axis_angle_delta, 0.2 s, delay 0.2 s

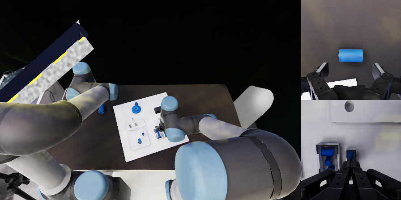R 317 -65 43, 0 0 -100, 32 -95 0, 1. L 480 351 101, 0 0 -100, 99 16 1, 75. Camera -87 9 934, 57 2 -82, 1 -100 -1

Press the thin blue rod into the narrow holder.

right position: -0.1 0.0 -0.3; gripper: 0.0
left position: 0.0 0.0 0.0; gripper: 7.5
